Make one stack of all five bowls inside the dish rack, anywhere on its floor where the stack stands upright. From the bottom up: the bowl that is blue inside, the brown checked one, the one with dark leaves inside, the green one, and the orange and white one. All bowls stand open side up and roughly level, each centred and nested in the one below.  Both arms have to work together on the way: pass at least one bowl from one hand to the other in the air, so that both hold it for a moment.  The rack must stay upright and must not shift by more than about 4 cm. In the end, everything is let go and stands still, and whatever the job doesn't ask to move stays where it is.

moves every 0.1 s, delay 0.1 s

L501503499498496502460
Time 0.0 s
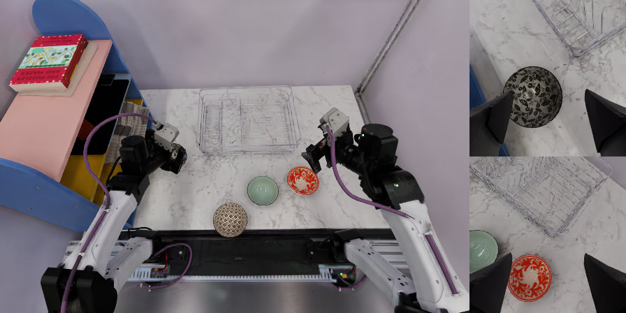C560 R552648346451541577577481560085 L441673359536545582586519452080

L502505499497492504460
L503510498494485506460
L502513498492478508484
L498519499490473510488
L494521500491469511500
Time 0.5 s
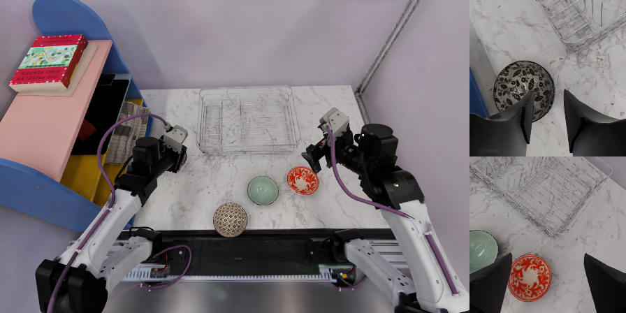C560 R552648346451541577577481560085 L447681357521557579589523460031

L489519503495471510500
L488516505499475507500
L487510507502482504500
L490507507504487501500
L494502506505492500500
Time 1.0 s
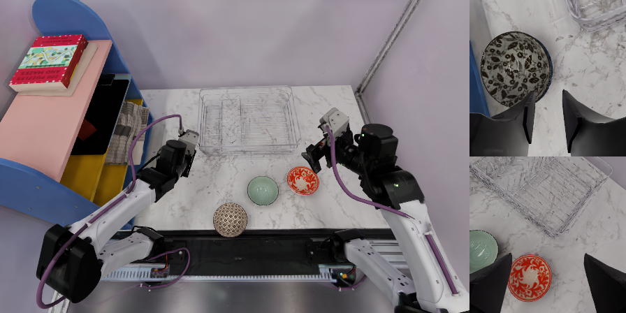C560 R552648346451541577577481560085 L444689356499564577593530477031

L497498505505495499500
L500494506505497499500
L501494506504497499500
L500495505504498499500
L501495505503498499500
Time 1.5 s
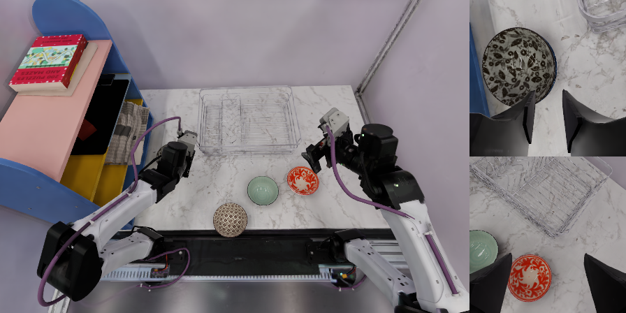C560 R552648346451541577577481560085 L444690357497562578593530480031

L500496504503498500500
L500497503
L500498502
hold
hold
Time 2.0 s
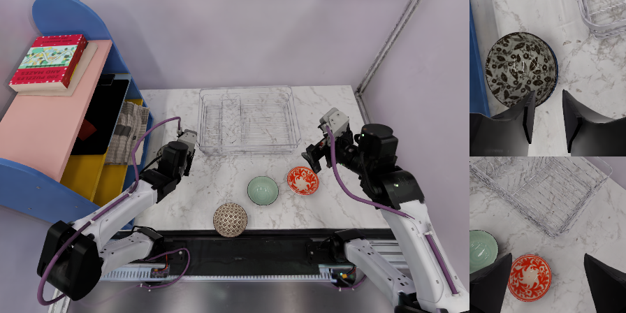C560 R552648346451541577577481560085 L444689358496560580594530482031

hold
hold
L502505505
L503510510
L504515516
L504517520500501500500
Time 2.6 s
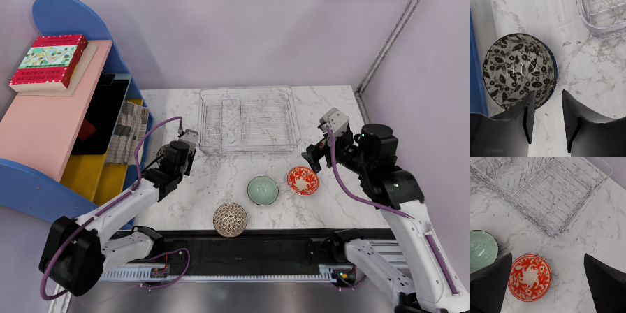C560 R552648346451541577577481560085 L445692360495562579593531482031

L505515520
L504512520
L503505514501502499479
L502500510502502499479
L502496506502502499484
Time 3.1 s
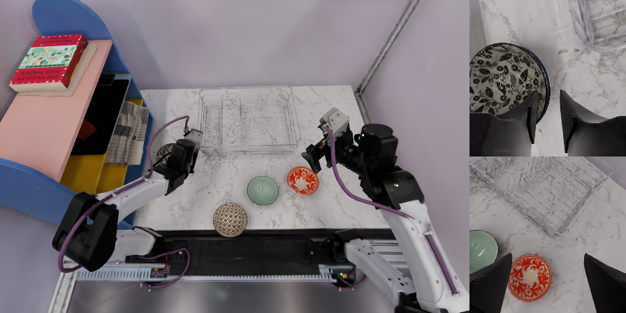C560 R552648346451541577577481560085 L446698364494562578593531482011

L501495505
L500496504
L500497503
L500497502
L501498502
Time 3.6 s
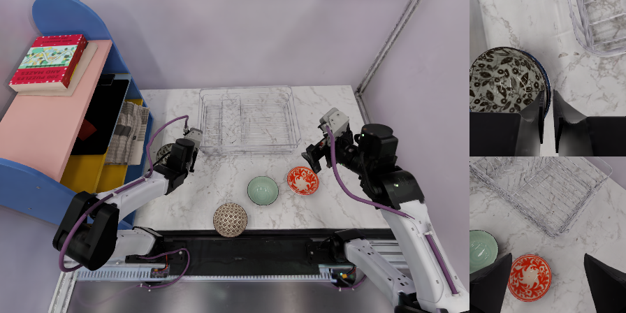C560 R552648346451541577577481560085 L446697365495561579593531482009

L501498502
L501497502500501499491
L501497501500500499491
L501498501
L501498501
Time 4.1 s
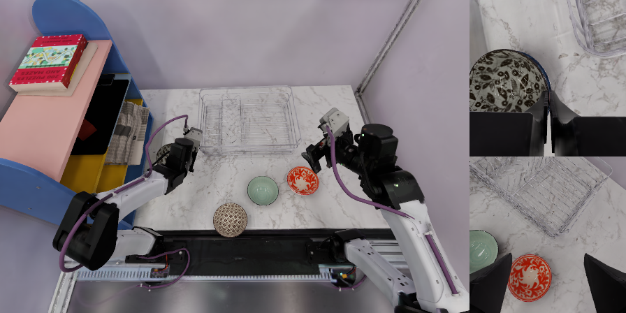C560 R552648346451541577577481560085 L446697365496561579593531481002

L501498501
L501498500
L501492500
L500486500
L500481500
L500477500
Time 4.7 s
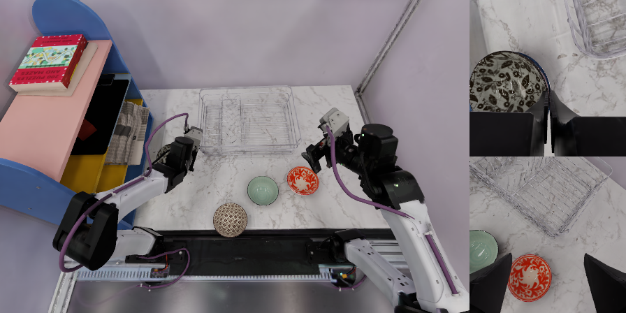C560 R552648346451541577577481560085 L446695365497563578593530480002

L499480500
L498485500
L498491500
L498494500
L499492501
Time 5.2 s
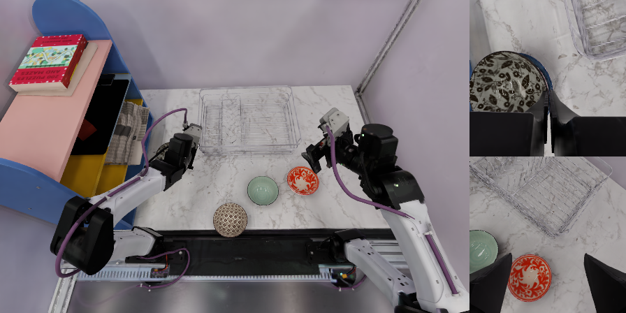C560 R552648346451541577577481560085 L446693365497564577593530479002

L499492502503499500499
L499492502503499500499
L499493503503499500499
L499495502
L499497502
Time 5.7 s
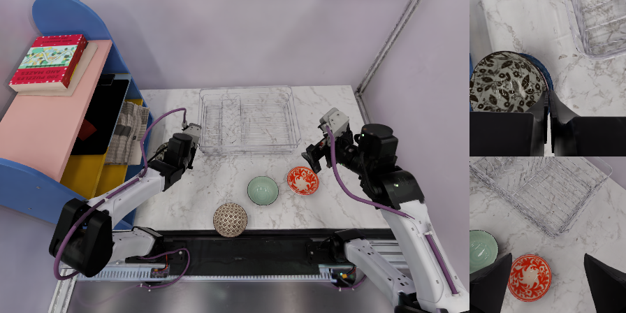C560 R552648346451541577577481560085 L446691365497562578593529480002

L499498502
L499498502
L499498502
L500498501
L500499501
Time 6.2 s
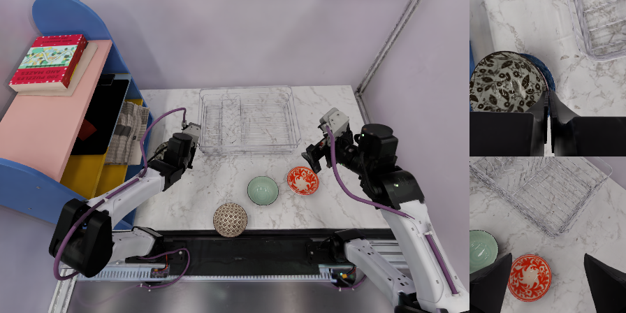C560 R552648346451541577577481560085 L446691365496562578593530481002

hold
hold
hold
L501488501
L500477500
L500454500
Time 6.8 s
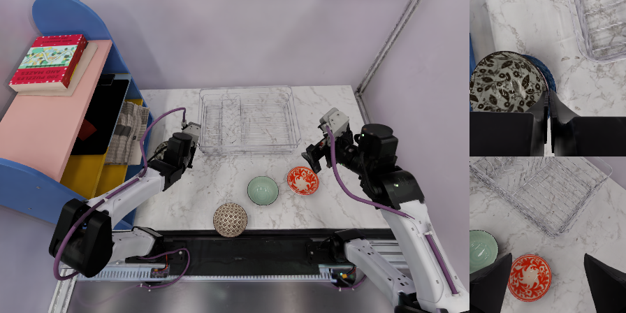C560 R552648346451541577577481560085 L446688366496561579594530482002

L499440497
L499429490496501502499
L500428483493502503499
L512447460490507505499
L527466440488512506499
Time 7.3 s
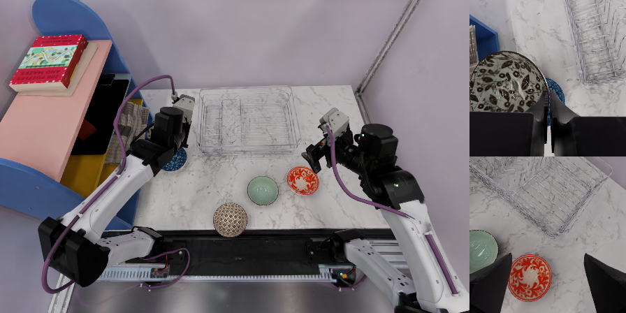C560 R552648346451541577577481560085 L450651367501552585594528482002

L540496420486517507499
L544511413486518507499
L542517415488516508499
L540517419491514508499
L538515423493513508499
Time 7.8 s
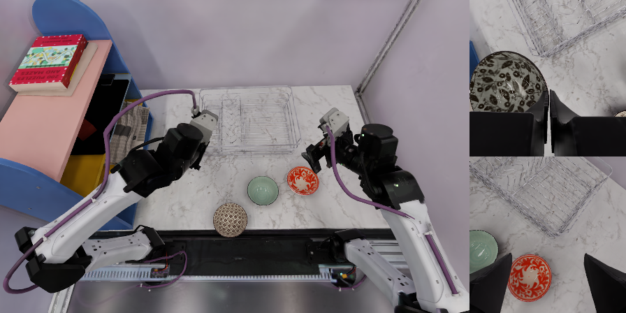C560 R552648346451541577577481560085 L471648339523558578585527454002

L536512426495512508499
L536511429496511508499
L536512431497510509499
L536519433498510510499
L534525435500510510499
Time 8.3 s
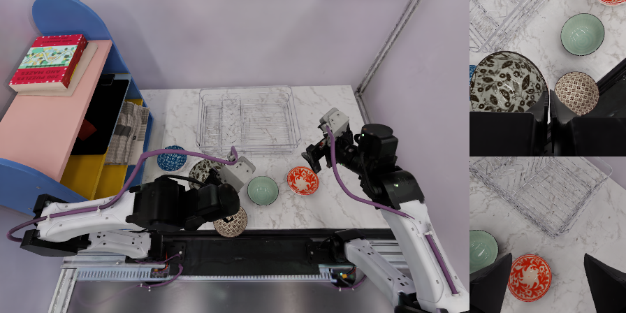C560 R552648346451541577577481560085 L493647307543562566569524432002

L522545453501506510499
L512561469502503509499
L500566490503499508499
L495564501504497507499
L496549504504498505499
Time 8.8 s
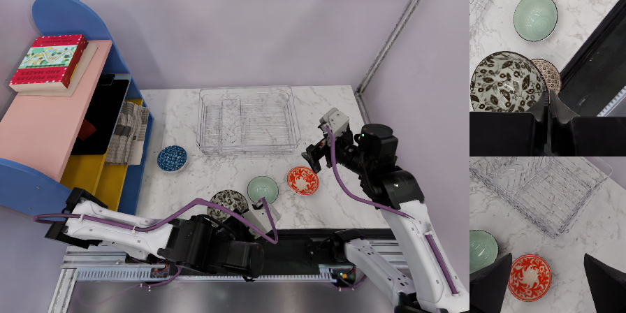C560 R552648346451541577577481560085 L501665293545565561562526426002

L496539504504498503499
L495530504504499504499
L493526504504499505499
L491520505504499506499
L489517505504499507499
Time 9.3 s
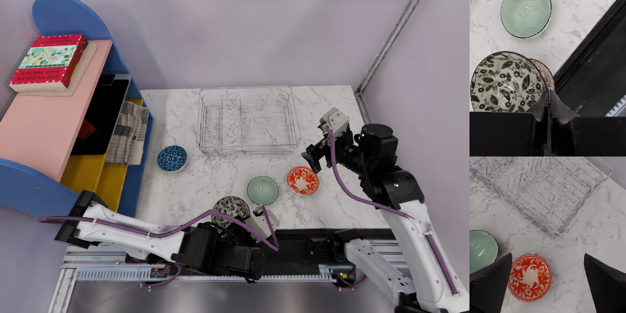C560 R552648346451541577577481560085 L503672292547564561563523426002

L487516505505499508499
L486516506505499508499
L485516506505499509499
L485516506505499509499
L486513505504499508499
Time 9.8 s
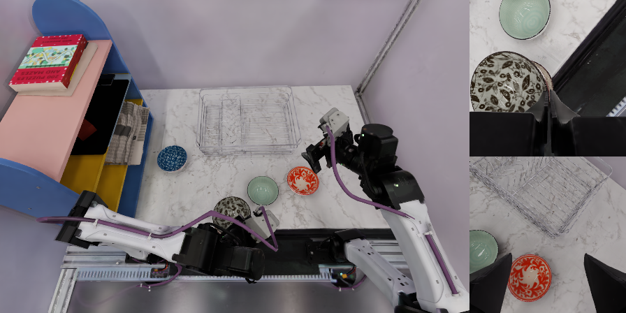C560 R552648346451541577577481560085 L502674293546564562564525427002

L489509503503499507499
L492506502502500506499
L495504501501500504499
L497503501
hold
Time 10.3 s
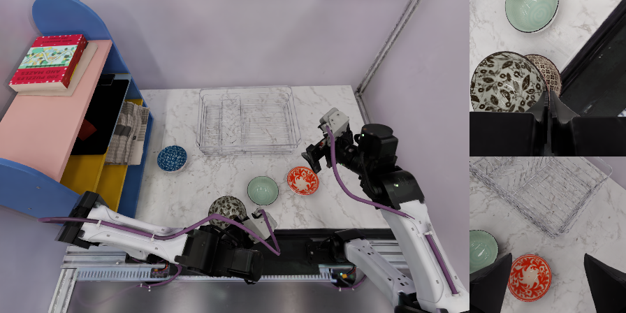C560 R552648346451541577577481560085 L500676294542564564562530428002

hold
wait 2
L503508503501500502499
L506516506502499504499
L507525506502500504499
L508529505
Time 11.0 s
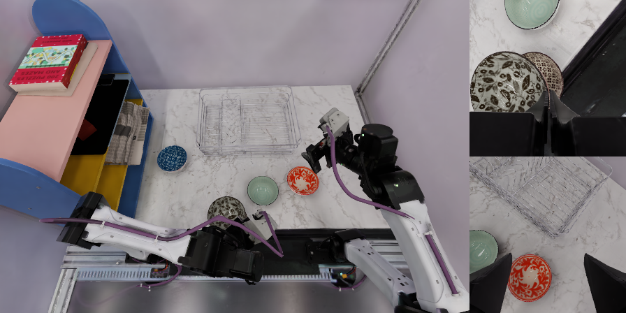C560 R552648346451541577577481560085 L499682294538566565560535428002

L507528504
L508525503500500496499
L510523502500500495499
L510521502500500495499
L511512502500500496499
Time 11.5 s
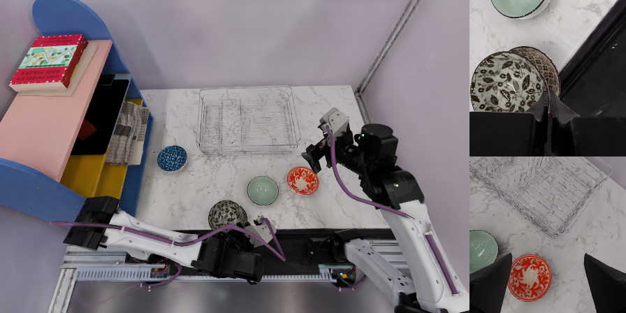C560 R552648346451541577577481560085 L498692295538566565559537428002

L510504502499499496499
L509499502499499496499
L506497502499499497499
L506497502499499497527
L505497502499499497527
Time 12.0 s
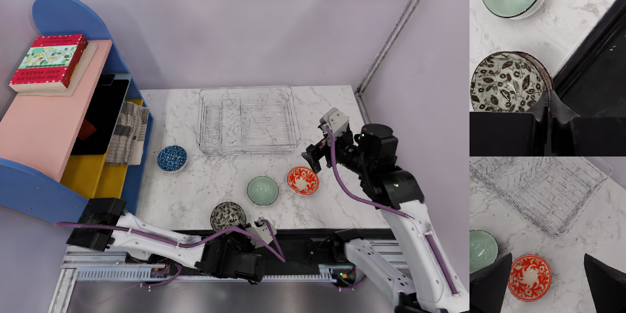C560 R552648346451541577577481560085 L500694295538565565560536429015

L505498501499500497523
L505499499
L504499498
L502500498
hold
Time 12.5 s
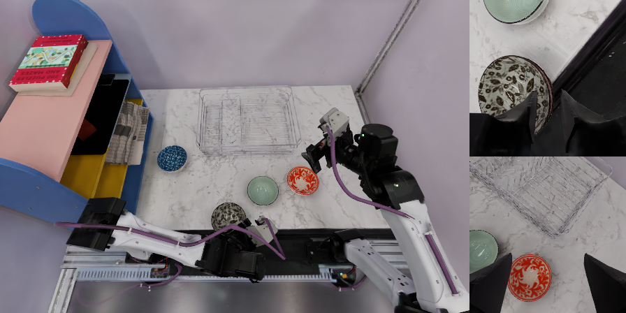C560 R552648346451541577577481560085 L501694296540564566561535429027

L500500498
hold
L496491493
L493481488
L490458482
L489437478
L489418483
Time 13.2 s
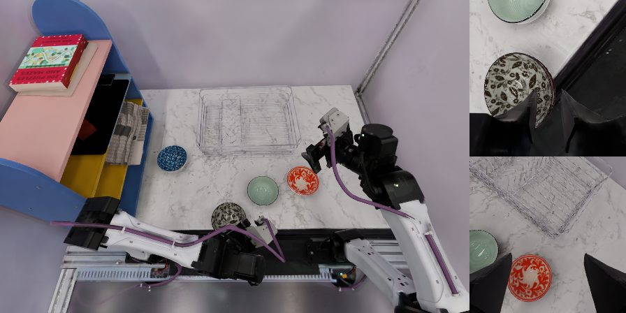C560 R552648346451541577577481560085 L501685292542565564561533428027

L485411493501498503500
L481409501503497506500
L479411504504498508500
L470423516504497511500
L460434527504495513500
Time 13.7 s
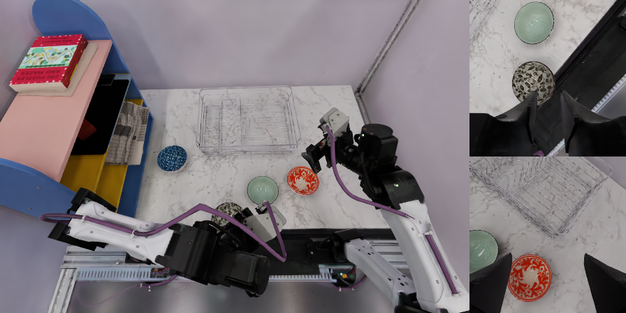C560 R552648346451541577577481560085 L502643290546563562564524427027

L443469548502492515500
L432497562501491516500
L426523568499491516500
L429529564496494512500
L441527560495496507500
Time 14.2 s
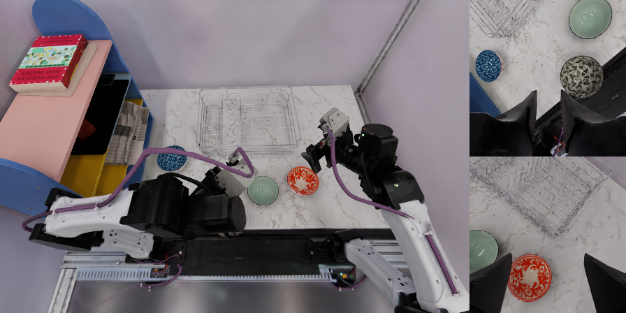C560 R552648346451541577577481560085 L474642316524568569574534442027

L452528559494498505500
L460529560494500505500
L463529563494502504500
L466530564495504503500
L467531566496505501500
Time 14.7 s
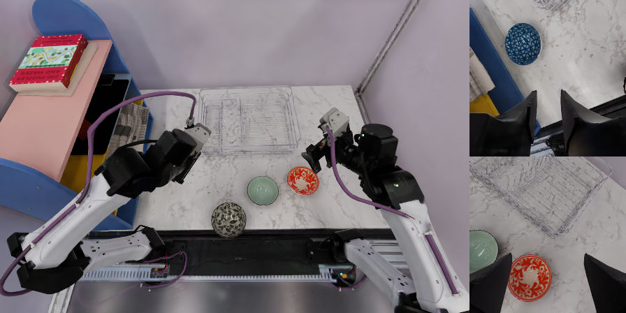C560 R552648346451541577577481560085 L451652338506574566581535453027

L477547557498506500500
L485563551498507499500
L500576533500509498500
L509576524503509497500
L514562518506508496500
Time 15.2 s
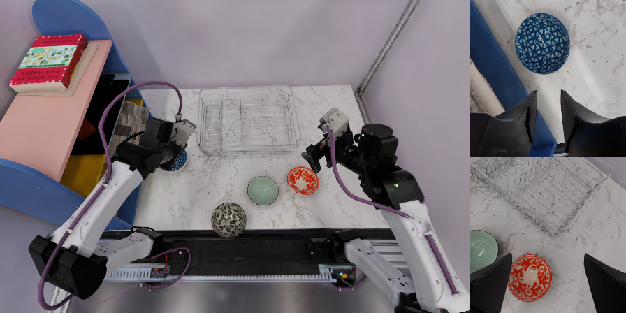C560 R552648346451541577577481560085 L438678351502580560580534451027

L515547517507506495500
L514527518508504494500
L513518516507503494500
L511510512505503495500
L509505508503503496500
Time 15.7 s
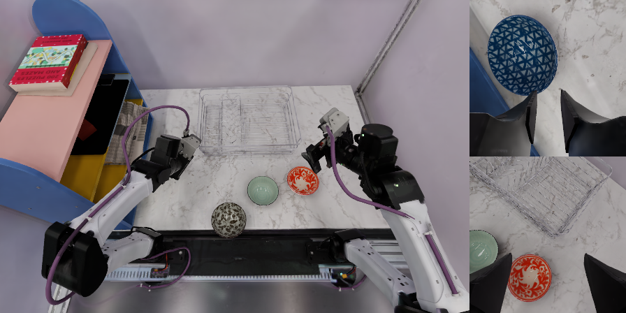C560 R552648346451541577577481560085 L440691354505577564580535451027

L508503506501502497500
L507505503500502497500
L506505502499502498500
L506505501499502498500
L506505501
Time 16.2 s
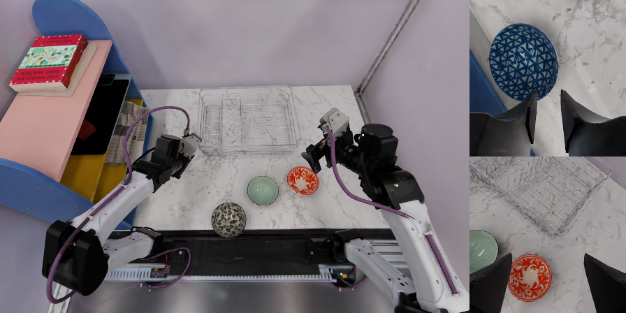C560 R552648346451541577577481560085 L441691355506576565580535451027

L504504500
L503502499
L502501499
hold
hold
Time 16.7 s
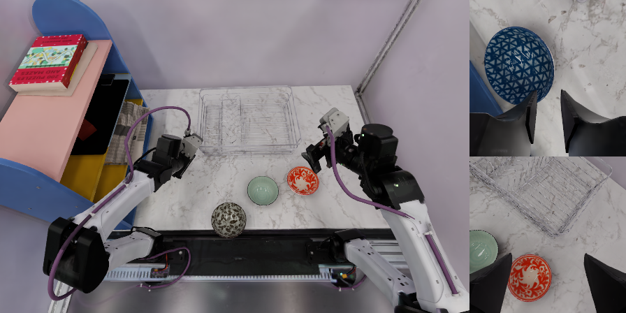C560 R552648346451541577577481560085 L442692355508576564579534449027

hold
L501507504
L502513508
L504520513
L505523517
L506519519
L506515519503500499500
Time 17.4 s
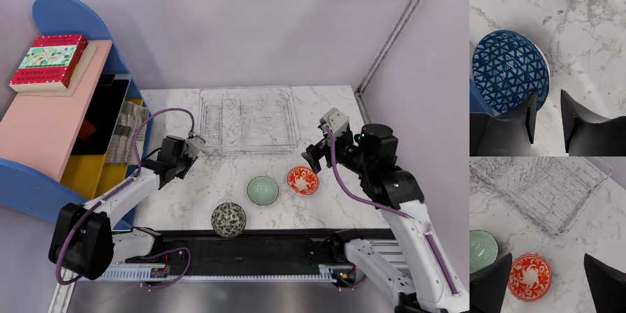C560 R552648346451541577577481560085 L443700358507579561579533448027

L504507515504500498482
L503501510504500498482
L501497506503500499487
L500496505
L499497503
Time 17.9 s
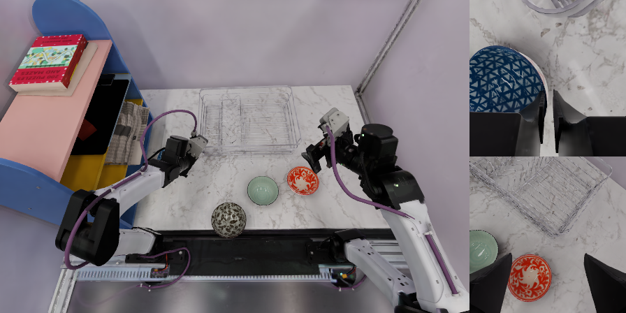C560 R552648346451541577577481560085 L444702361509577563579533449009

L499498502
L499498502
L499498502
L499498502501500500491
L499498502501500500491
L499498501501500500495
L500499501
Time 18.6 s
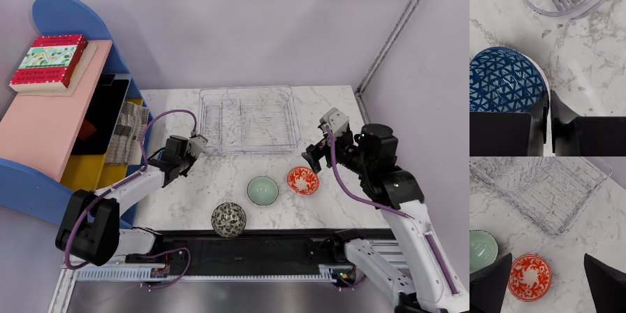C560 R552648346451541577577481560085 L444702361509577564579533449003

L500487501
L500476501
L500452501
L500428503
R489500503495498500460 L500405505503500500498
R478500506490497500460 L499397501
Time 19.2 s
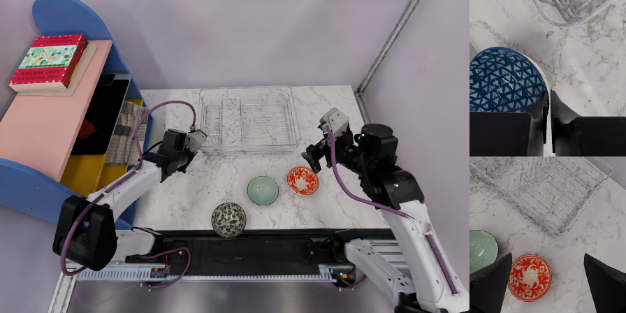C560 R552648346451542576577481560076 L445687363510576564579533449003

R460499511482494500460 L512408486499508501498
R449495515476493500483 L524422472496516503498
R444497516472494500488 L548454456494529504498
R445499514470495499500 L568477447494540505498
R446499509470495499500 L580496444494547504498
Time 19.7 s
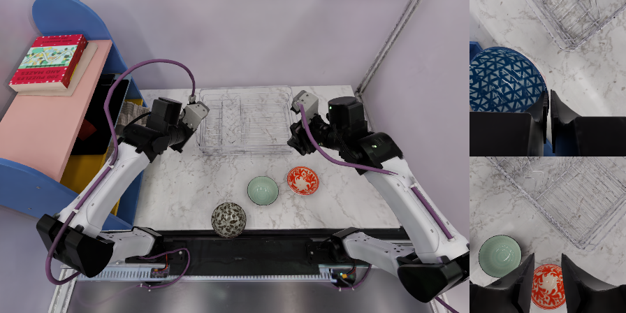C560 R530648355443562553568501573032 L461660356526576560563533430003

R445498507470494499500 L582501446496549503498
R445503505469494499500 L578498453499547502498
R444509502467492499500 L577498459500545501498
R454518495470493499500 L564500468501537500498
R464525490474493500500 L553500475501531499498
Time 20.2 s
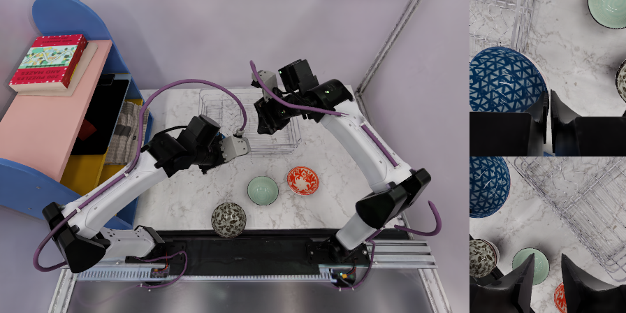C560 R510648364441575530564520574032 L487664340548580535518530406003

R481526483480495500500 L535499485502520497498
R489518483487497501500 L525498493503514496498
R492505487494498502500 L518494498504508496498
R494502489496498502500 L514494499504506496498
R494500490497498502500 L511495498503504497498
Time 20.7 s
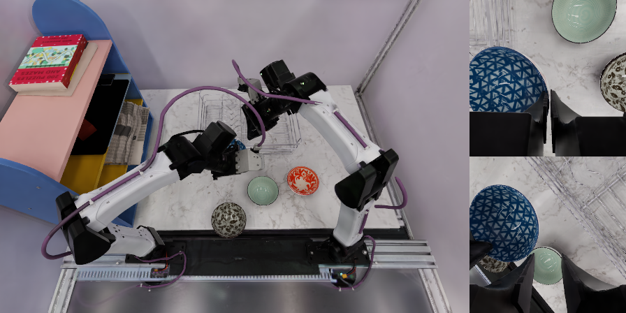C560 R507657362442580517563530571032 L493666336553580527503529404003

R494498491498498502500 L509496498502503498498
R494497491498498502500 L508497498502503498498
R494498492498498502500 L508497498502503498498
R494498492498498502500 L507497498502503498498
R497498494 L505498499
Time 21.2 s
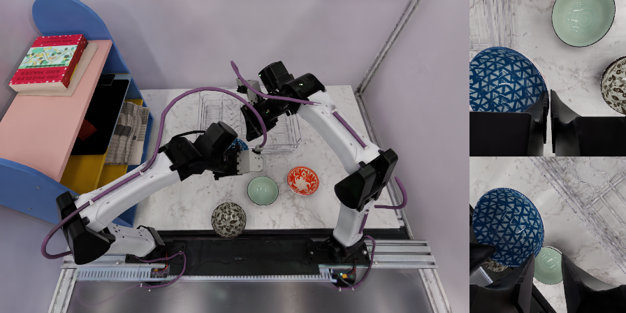C560 R506657360441579516562532572032 L495665336555579527502531405003

R499498497 L502499500
R500498499
R501498499
R501498500
R501498500
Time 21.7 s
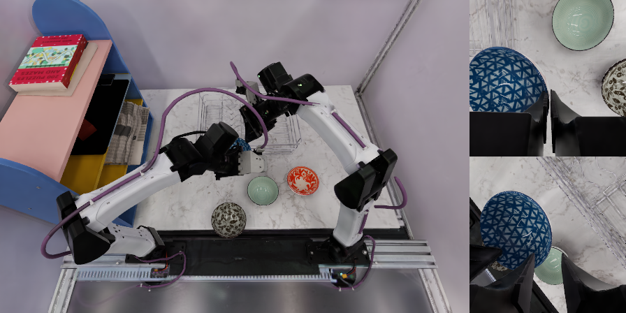C560 R505657359441579514561533572032 L496665336556579526501531405003

R501498500
R501498500
R501498500
R501498500
R501498500
R501498500
R501498500
R501498500
R501498500
R501498501
R500498501
R500498501
R496505502
R492512503502500501500
R488520505
R484528506
R482528508
R482527510503501501500
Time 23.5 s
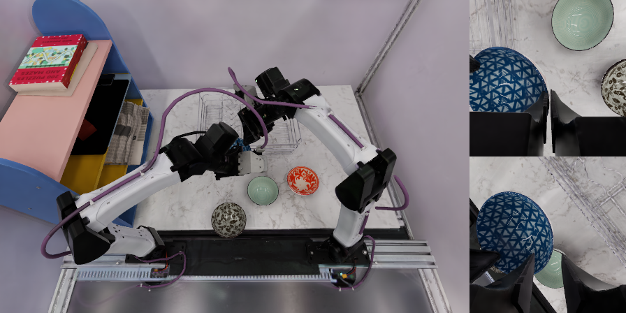C560 R502662359440579513560534572032 L496665336556579526501531405003

R487521510503501501479
R491517510503501500479
R495512509502501500484
R495509507
R495509505
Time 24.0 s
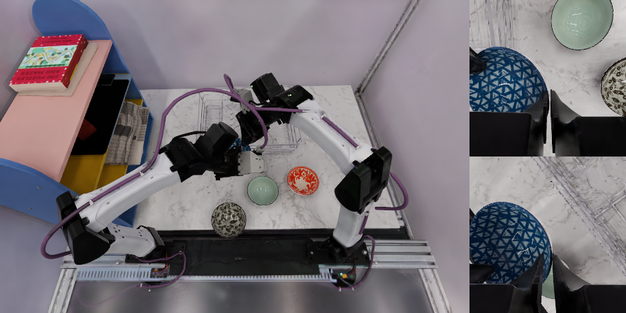C560 R500664360439578515560533573011 L496665336556579526501531405003

R495510505
R496509504
R498509502
R499507501
R499506500499501499490
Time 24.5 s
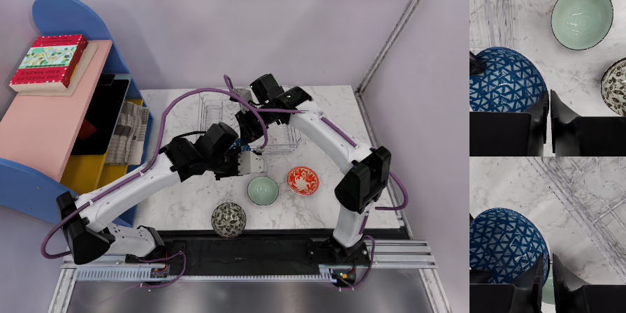C560 R499665361438577517560532573008 L496665336556579526501531405003

R500506500498501499490
R500506499498500499495
R500504499
R500504499 L501498500
R500504499
R500504499 L501498501
R501503499 L501498501
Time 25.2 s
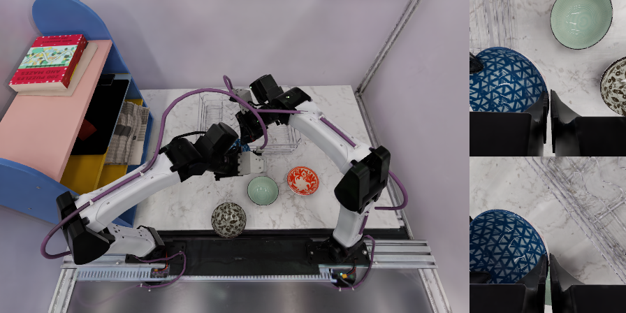C560 R499666361438577517560532573004 L495665335555579526501531405003

R501502499 L501498501
R502502499 L502498501
R502501500 L502498502
R502501500 L502498502
R502501500 L502498502
L502498502
L502498502
L502498502
L502498502
L502498502
L502498502501500499514
L502498502501500499509
L501498502500500499507
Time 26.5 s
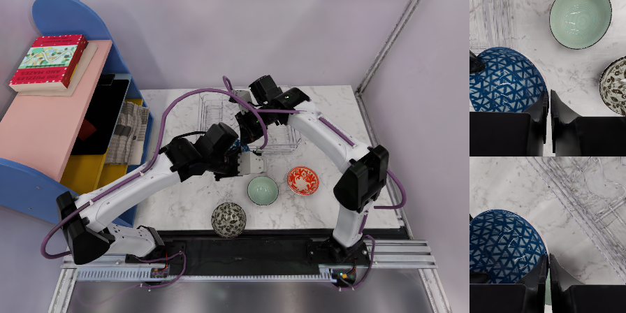C560 R500668361440579515561533572004 L496665336557578527501532405014

R499493500 L497501499
R498489499503500502498 L496502498
R498489499503500502498 L497502497
R498490499503500502498 L497502497
R498490499503500502498 L497502497499499502504
R498490499503500502498 L497502497
R498490499503500502498 L497502498499499502516
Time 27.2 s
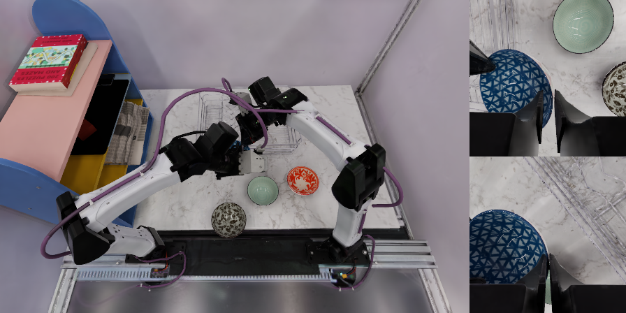C560 R500669361441579514562533572004 L497664336558577527501533405017

R498491499502500502498 L496504498498499502513
R498492500 L490494495498499502511
R499495501 L485484492498499502500
R500488503501501501498 L469469487498496502500
R501478505501502501498 L454458484498493502500
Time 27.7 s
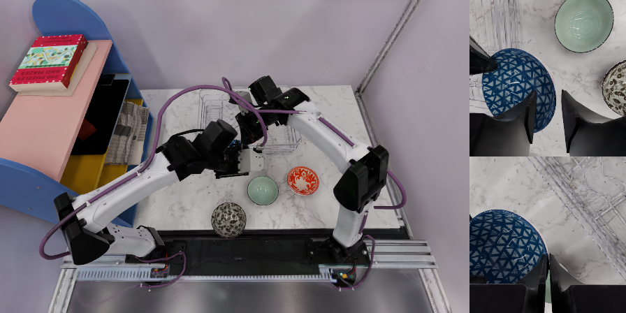C560 R500667361440579515561532572004 L496658335558576528501534406029

R512471517500513501498 L428469486497482503500
R522469530500524501498 L409485488495472504500
R535486542497537499498 L397504489493464506500
R546500551496546498498 L395514489491460507500
R550505556496550499498 L397521490489460507500
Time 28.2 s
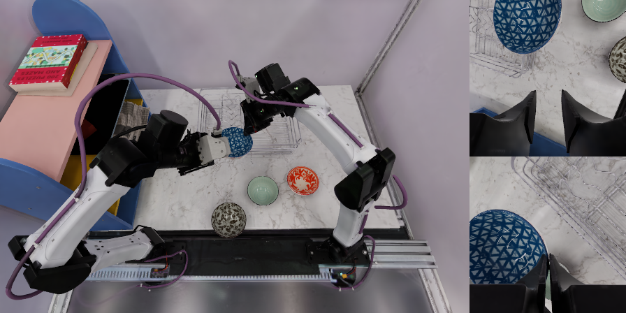C560 R506658369445578530576532556004 L465642334550571550533538413029

R549506558498552500498 L400521491488460506500
R547506560500553501498 L413521491488466504500
R547507561501553501498 L429520490488473503500
R547514563501554500498 L456519490489485501500
R547521566501554500498 L474518492490493500500
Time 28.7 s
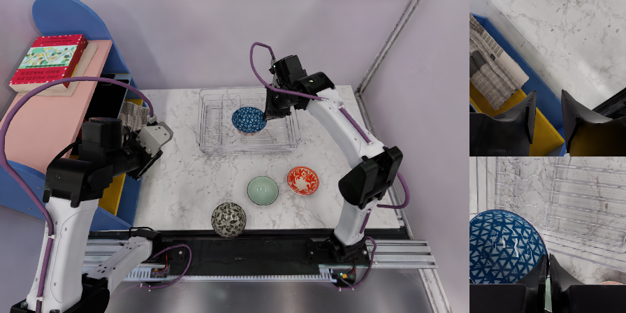C560 R524659386474580555595532499004 L428643333516574565572536441029

R539541561502546500498 L492515494492500499500
R532560551501537500498 L500514496493503499500
R522564536501525499498 L504513497493504498500
R514561527502516499498 L504513497493503498500
R507547524504510500498 L504513497493503498500
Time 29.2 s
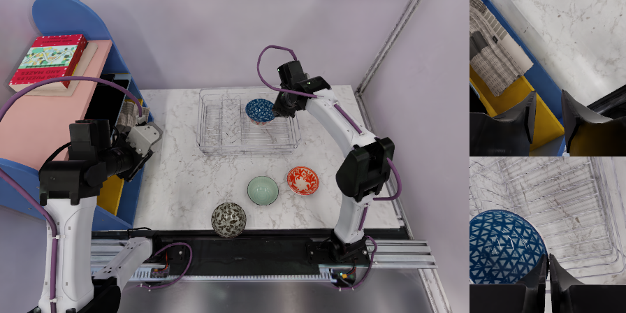C560 R533676396494582557590530467004 L427644332516575564572536440029

R505538523505507500498 L504512497494502499500
R505528521505506500498 L503511497494502499500
R505523521505506499498 L502509498496501499500
R506520518504505499498 L501508499497501499500
R507517516503505499498 L500506500
